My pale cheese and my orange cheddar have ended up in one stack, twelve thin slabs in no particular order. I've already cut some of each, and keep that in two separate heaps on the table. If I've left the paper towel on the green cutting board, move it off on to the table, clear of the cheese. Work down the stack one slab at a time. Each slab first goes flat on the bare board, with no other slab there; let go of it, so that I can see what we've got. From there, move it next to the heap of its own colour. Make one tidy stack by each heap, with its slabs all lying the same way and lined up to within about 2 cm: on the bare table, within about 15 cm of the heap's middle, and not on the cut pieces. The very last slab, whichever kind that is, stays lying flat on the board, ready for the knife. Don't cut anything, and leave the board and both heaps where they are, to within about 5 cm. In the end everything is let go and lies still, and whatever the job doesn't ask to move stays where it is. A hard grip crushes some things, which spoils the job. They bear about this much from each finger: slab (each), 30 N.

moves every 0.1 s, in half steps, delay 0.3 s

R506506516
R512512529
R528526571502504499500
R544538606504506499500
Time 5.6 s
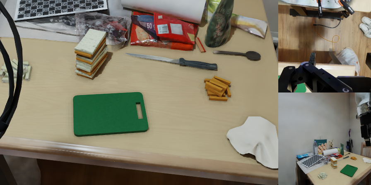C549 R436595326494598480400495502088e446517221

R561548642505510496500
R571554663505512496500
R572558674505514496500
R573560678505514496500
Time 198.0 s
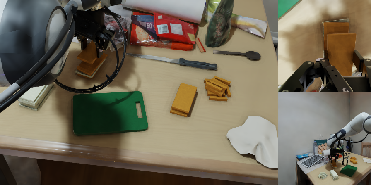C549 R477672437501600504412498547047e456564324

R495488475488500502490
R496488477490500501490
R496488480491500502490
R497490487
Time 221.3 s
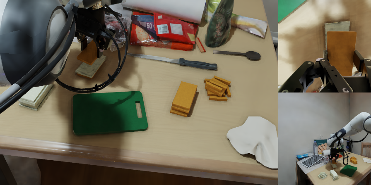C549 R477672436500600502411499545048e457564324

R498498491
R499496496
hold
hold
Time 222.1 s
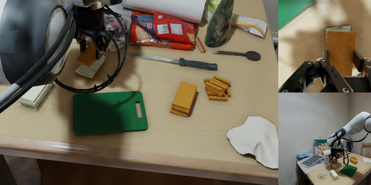C549 R476672434500600499411500545048e457563323

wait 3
R501504502
R507504486
R513506471
R528508430502498499490
R541506393
R551502358503494500490
R555496335503492500490
R548494330504492502490
R541494333504492502490
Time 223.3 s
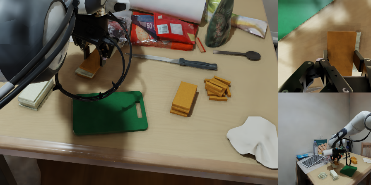C549 R480674427501600498410501544048e457558321

R529502354504494502490
R521512376506496501490
R509526414506498501490
R501538445506498501490
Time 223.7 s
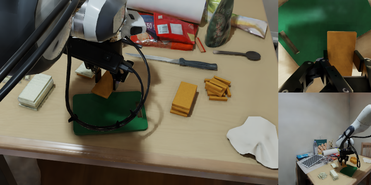C549 R490676407500600497409501541048e460546313

R494534471506498501490
R494530487507500499490
R496520498508500501490
R496514501508500501490
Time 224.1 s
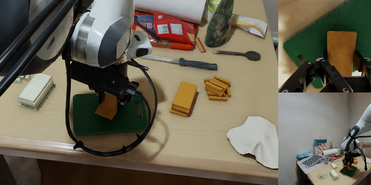C549 R493680394500600496408501539048e461541309

R495510504506500501490
R497508503506500501490
R497506503506500501535
R497506503506500501535
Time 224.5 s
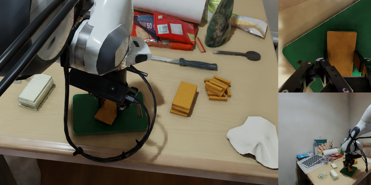C549 R492682393500600497408501539048e461541310

R496506501506500501534
R497506500504500502524
R499504498503500500514
hold
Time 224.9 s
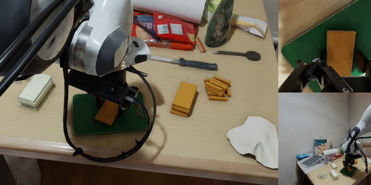C549 R492683393500600498408501539063e461541310

hold
hold
hold
hold
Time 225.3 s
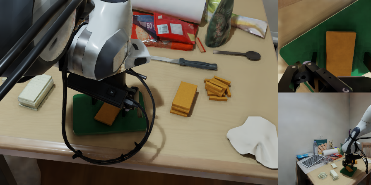C549 R492683393500600500408500539082e462541309

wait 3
R500484500
R500470500
R500450500
R499434496
R499436490
R499444483
R499464480493500501500
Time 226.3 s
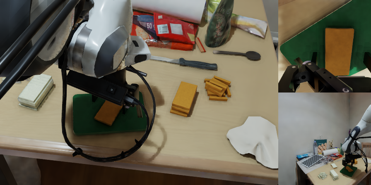C549 R492681395500600502408500539082e462540308

R500480479493500501500
R502490480493500501500
R502494480493500501500
R502494483494500499500
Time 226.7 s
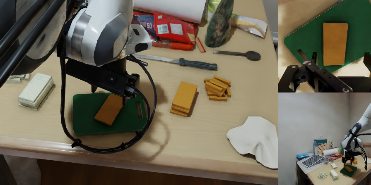C549 R492674396500600503408499539082e461537305

R502492483494500499500
R501492486
R502492490
R501494494
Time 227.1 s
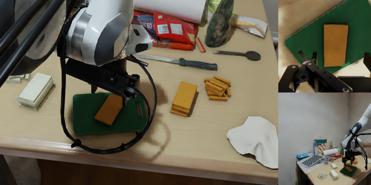C549 R492674395499600502408499539082e461536305

hold
hold
hold
hold
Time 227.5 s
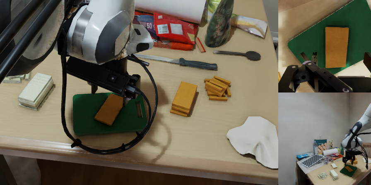C549 R492672393499600500408499539082e461536304

hold
hold
hold
hold
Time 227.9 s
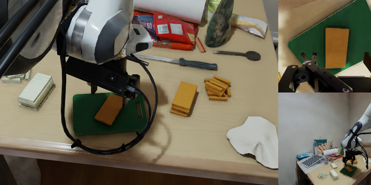C549 R492672393500600500408500539082e461535304

R503516503
R504530505
R505550506
R509570511
R509570514
R508562519
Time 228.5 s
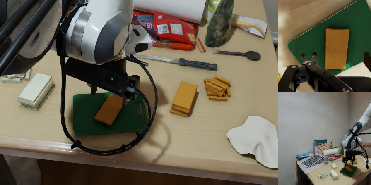C549 R492673392500600499408500539082e461536305

R508542522
R506526526
R506516526
R505512525
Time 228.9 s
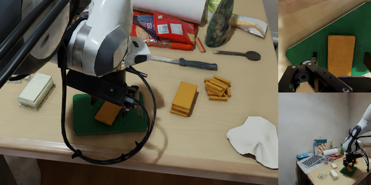C549 R492681391500600498408501539082e461539307

R505512525
R504512523
R504512520
R502512514
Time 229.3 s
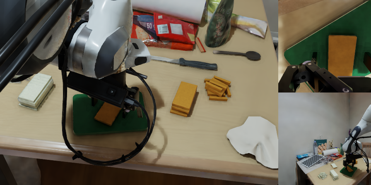C549 R492682391500600498408501539082e461540308

R499508508
R498504504
hold
R497496500
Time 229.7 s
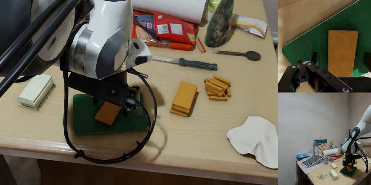C549 R493683393501600500408501539082e462541310

R499496498
R497496497
R499496496
R499496496
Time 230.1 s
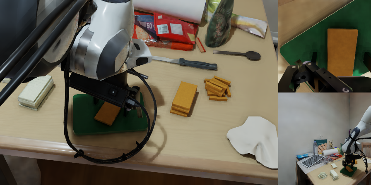C549 R493684394500600500408500540082e462542310

R499496496
R499496496
R499496496
R499496496498498501460
R499496496498498501460
R499496496498498501460
R499496496498498501467
R499496496498498501477
R499498496498498501488
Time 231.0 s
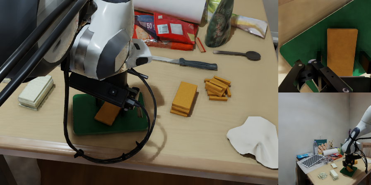C549 R493684394500600500408500540063e462542310

R499498496498500501488
R499498496498500501488
R497498497
hold
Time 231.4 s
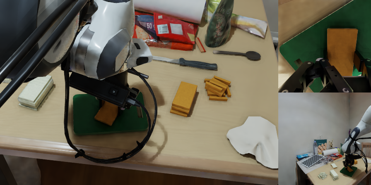C549 R493684394500600500408500539048e462542310

hold
hold
hold
hold
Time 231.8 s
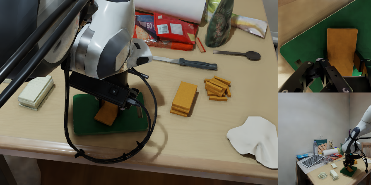C549 R493683394499600500408500539048e462542310

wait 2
R500484500
R500468500
R528442505
R557422512500498497490
R607428522
R646442532500494497490
R670464541499492498490
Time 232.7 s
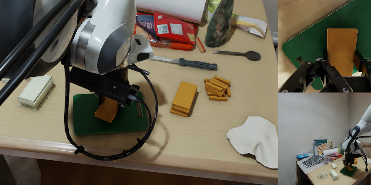C549 R493679394499600500408499539048e463540308

R679482546497492497490
R670498554497492497490
R658510561497492497490
R634530560497494497490
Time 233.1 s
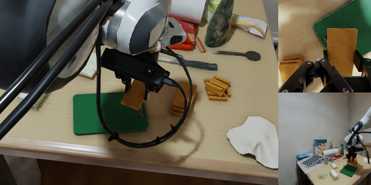C549 R512667396498600501407498537048e469539305

R617544556499494496490
R579564548
R549578540
R524572532
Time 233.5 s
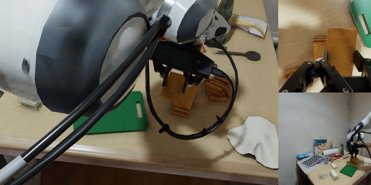C549 R534665400498600500406498535048e478547308

R513560528
R512540527
R512524527
R511518525
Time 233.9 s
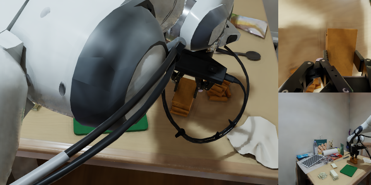C549 R541672402498600499406499534048e482555312

R511516522
R509516521
R508518519
R507518518
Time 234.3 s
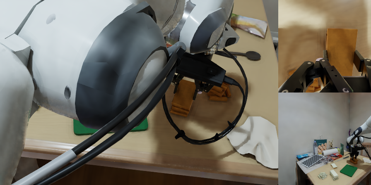C549 R541674403498600499406499533048e483558313

R506514513
R503508510
R504502507
R503498503
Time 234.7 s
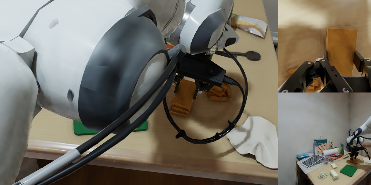C549 R542676404499600499406499533048e483559314

hold
hold
R502498496
R503498495
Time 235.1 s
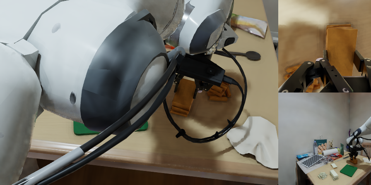C549 R542677406499600500405499533048e483561315

R501498494
R499498496
hold
R497500497
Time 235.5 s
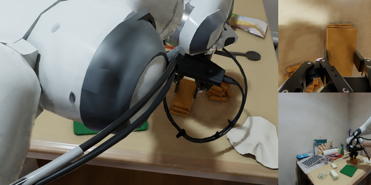C549 R543677406500600500405500533048e483561315

R497500497
R497500497500502500534
R497500497500502500534
R497498497500502500533
R497498497498502501523
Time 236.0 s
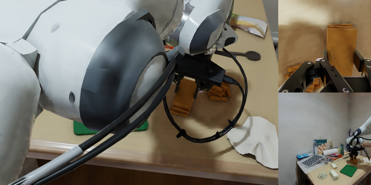C549 R543677406500600500405500533048e483561315

R497498497498500501514
R497498497
R497498497
R497498497
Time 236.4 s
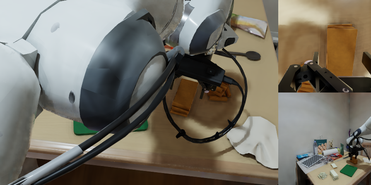C549 R543677406500600500406500533080e483561315

R497498497
R497498497
R497498497
R497498497
R497498497
R499482498
R499464498
R469444513500502500500
R441432526
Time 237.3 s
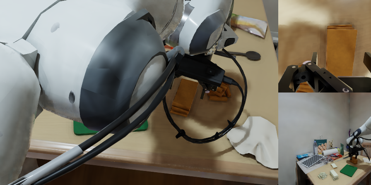C549 R542677406500600500406500533082e483560315

R394450544500506500500
R360474554499508498500
R341500560499510498500
R338516559499510498500
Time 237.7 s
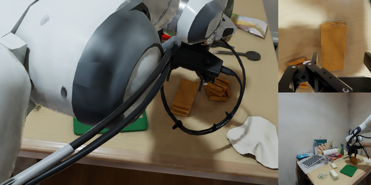C549 R538670408499600500406499534082e480558314

R344522560499512498500
R352522563500512497500
R358522567502512499500
R362526571503510497500
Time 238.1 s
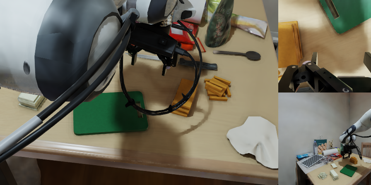C549 R513668418499600499407499537082e470555317

R376538573503510497500
R391546573503508497500
R431566558500506497500
R468580545
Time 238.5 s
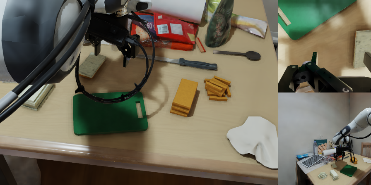C549 R488669426499600499409499542082e461556320

R497576534
R512564527
R513542525
R513524525
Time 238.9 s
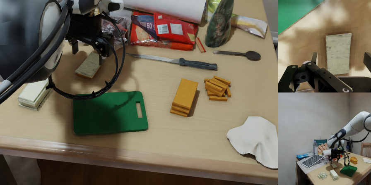C549 R475676431499600498410500544082e456562323

R512512527506502498500
R512508524506502498500
R509510521
R508510516
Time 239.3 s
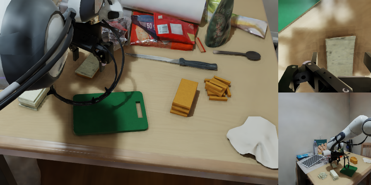C549 R475682431499600497410501544082e456567325

R503508510
R499504506
hold
hold
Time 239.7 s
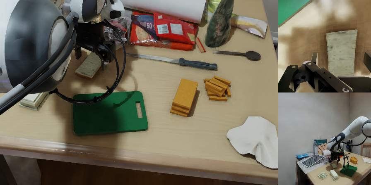C549 R476683434500600499411501545082e456569326

R499496498
hold
R500498497
R500498497
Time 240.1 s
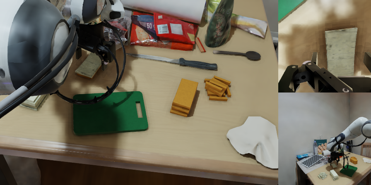C549 R476683434500600500411500545082e457570326

R500498497
R499498496
R499498496
R499498496
R499498496498500501460
R499498496498500501460
R499498496498500501460
R499498496498500501465
R499498496498500501476
R499498496500500500483
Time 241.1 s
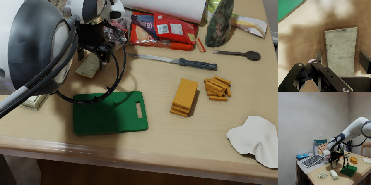C549 R476683435500600500411500545064e457570326

R499498496500500500484
R499498496500500500485
R499498496
R499498496
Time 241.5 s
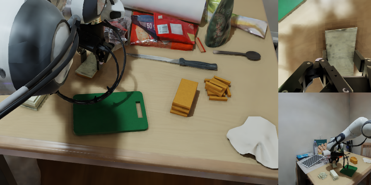C549 R476683435500600500411500545049e457570326

hold
hold
hold
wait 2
R500502503
